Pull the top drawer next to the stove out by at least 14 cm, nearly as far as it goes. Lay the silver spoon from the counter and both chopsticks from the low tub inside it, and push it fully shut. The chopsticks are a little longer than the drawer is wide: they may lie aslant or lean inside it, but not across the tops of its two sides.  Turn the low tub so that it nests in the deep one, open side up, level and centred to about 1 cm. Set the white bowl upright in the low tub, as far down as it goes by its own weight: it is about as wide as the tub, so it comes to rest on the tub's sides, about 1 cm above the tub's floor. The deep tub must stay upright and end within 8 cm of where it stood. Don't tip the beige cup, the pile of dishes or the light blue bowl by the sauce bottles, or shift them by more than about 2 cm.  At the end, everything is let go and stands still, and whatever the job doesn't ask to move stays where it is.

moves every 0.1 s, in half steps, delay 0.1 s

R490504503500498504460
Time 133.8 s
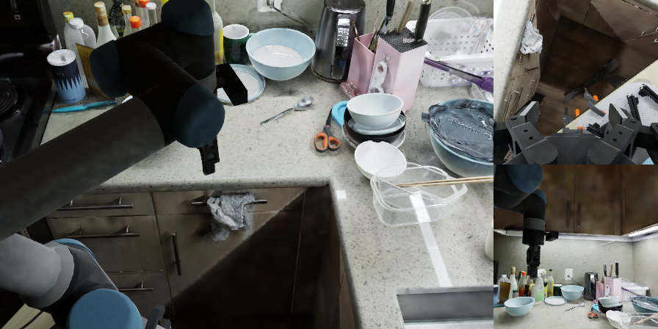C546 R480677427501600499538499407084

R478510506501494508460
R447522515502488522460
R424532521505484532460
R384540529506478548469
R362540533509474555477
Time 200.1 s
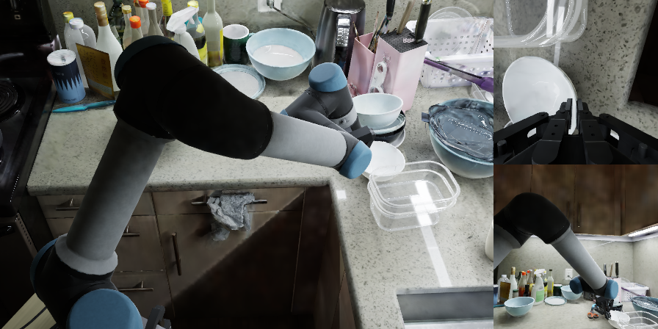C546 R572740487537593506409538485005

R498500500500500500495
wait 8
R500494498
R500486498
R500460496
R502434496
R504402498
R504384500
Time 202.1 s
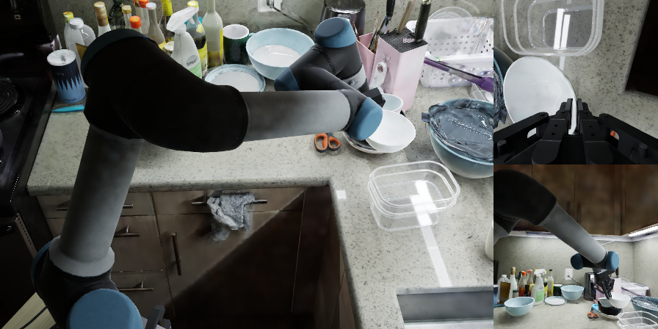C546 R573710481536593505408537484005

R544482391
R544500385
R542500392
R531498419
R523496442
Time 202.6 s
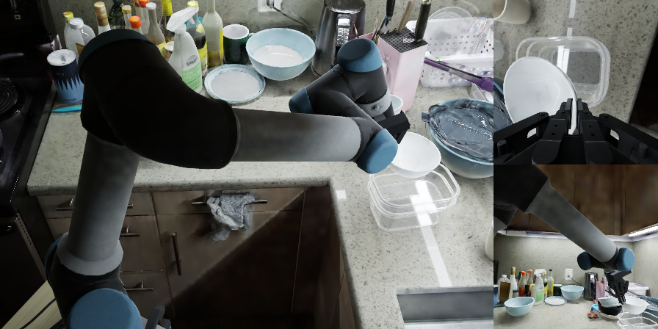C546 R582710458536593506408537484005

R512492475
R507492489
R504490500
R504490500
R504490500
R504492500
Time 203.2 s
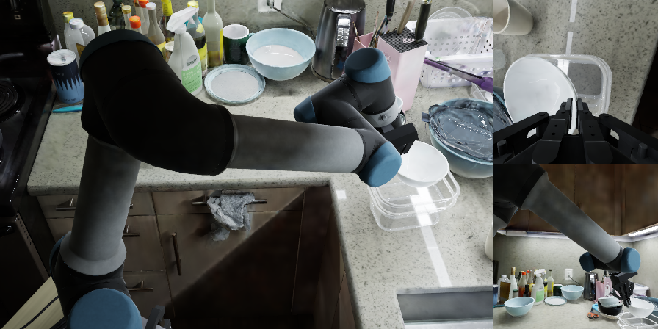C546 R583710455537593506408537484005

R502494500
R502496500
hold
hold
hold
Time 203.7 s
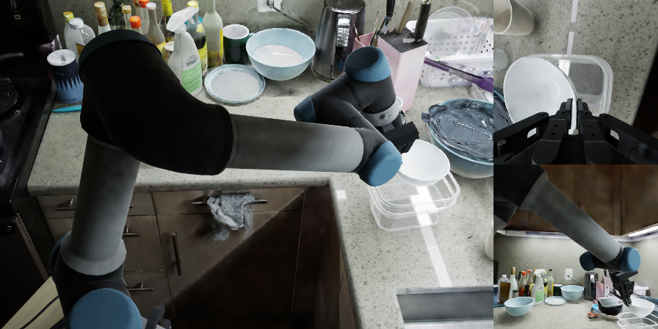C546 R583709455537593506409538485005

hold
R500508500
R500516500
R500538500
R500558500
R498570500
R498568498
R496554498
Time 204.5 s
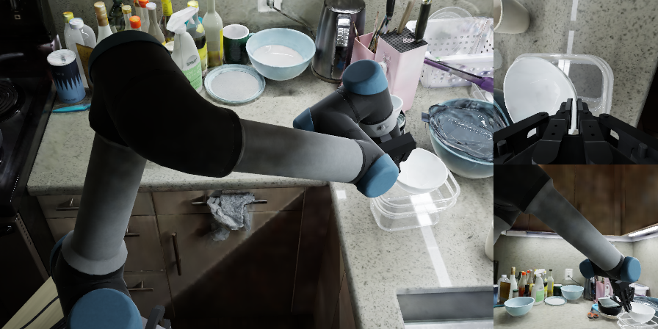C546 R584720455538592506409539485005

R496542498
R496528498
R496524498
R496518500
R496516498
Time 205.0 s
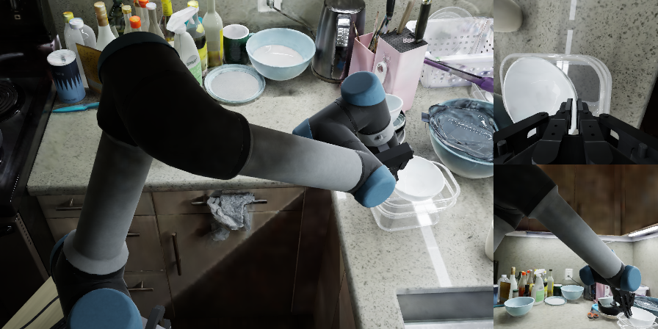C546 R584723455538592506409539485005

R496512498
R496512500
R496510500
R496510500
R498506500
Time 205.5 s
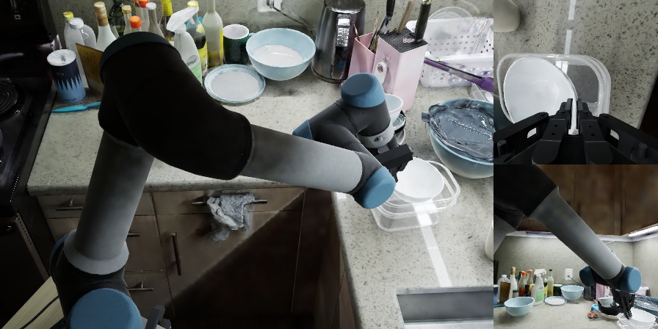C546 R584724455538592506409538485005

R498506500
R498504500
hold
hold
R498502500500498502515
R498502500500498502515
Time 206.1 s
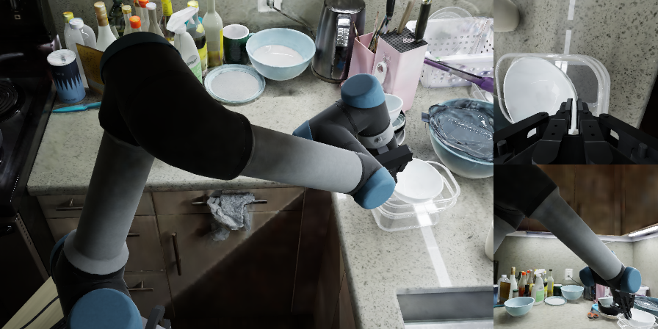C546 R583724455537593506409537484011

R498502500500500500515
hold
hold
hold
hold
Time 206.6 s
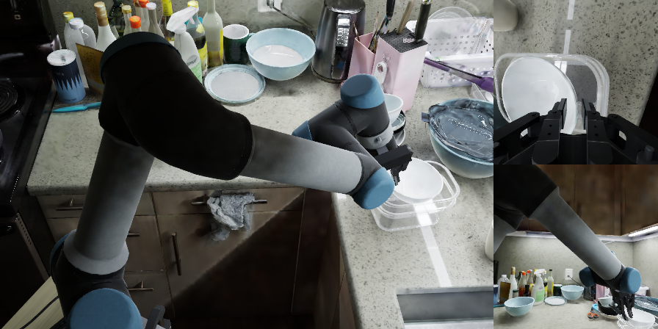C546 R583724455537593506409537484020

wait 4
R498492498
R496484498
R487466495
R479450494500500502500
R462422483499500508500
R450408477499500512500
R434390464498500516500
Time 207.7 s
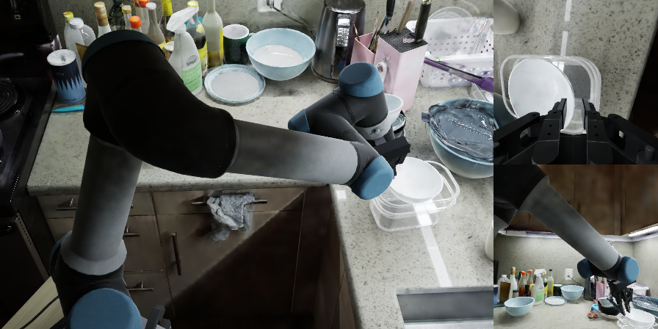C546 R577713452532594505407533484020

R428386457498500518500
R432392456498500520500
R442406461498500518500
R461432473499500512500
R472450481499500508500
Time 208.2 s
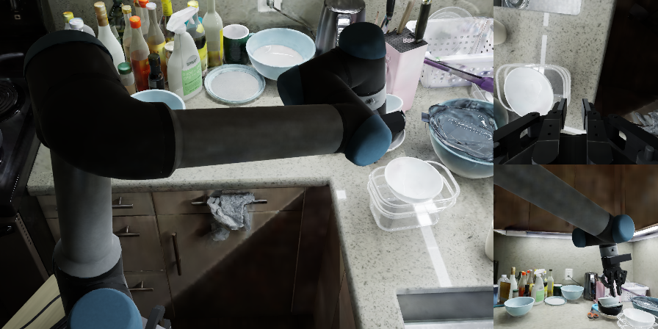C546 R563693443518598503403518483020

R487472491
R496482496
R502490500
R502492500
R500492500
R500494500
R500496500
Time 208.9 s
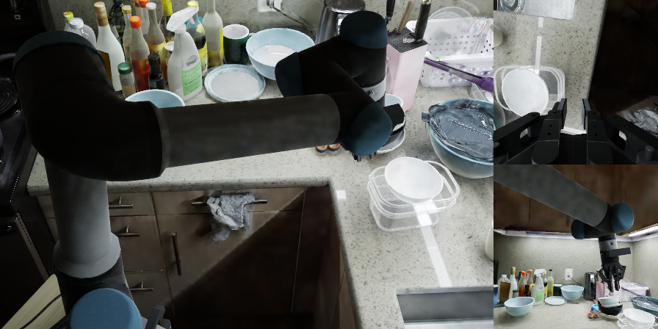C546 R561690442516599503403517484020

hold
hold
hold
hold
hold
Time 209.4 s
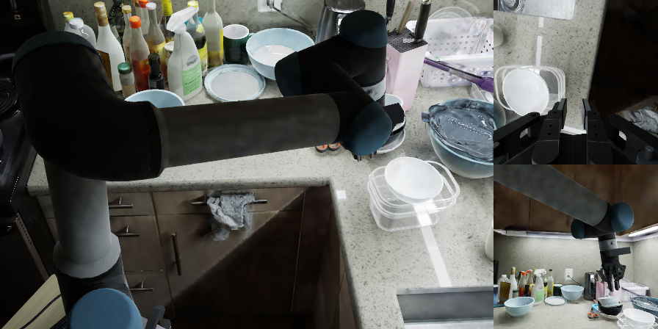C546 R561690442516599503403517484020

hold
hold
hold
hold
hold
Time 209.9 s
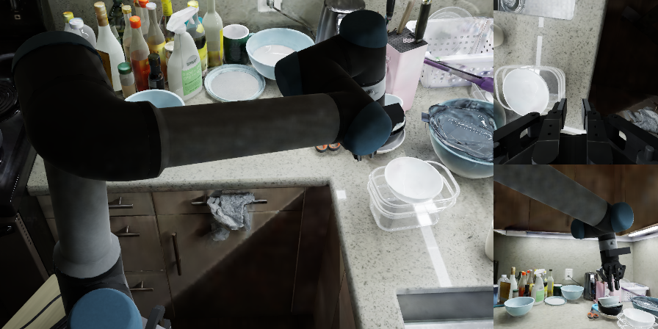C546 R561689442517599503403517484020

hold
hold
hold
hold
hold
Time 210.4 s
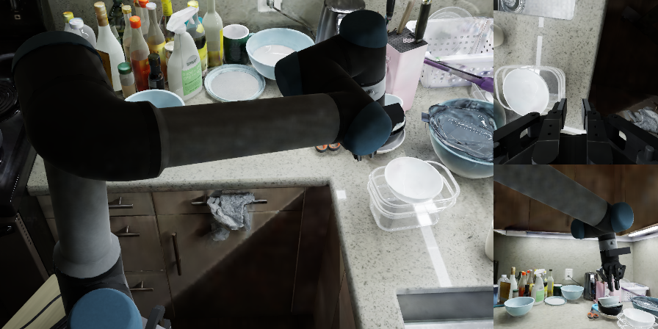C546 R561689442517599503403517484020

done
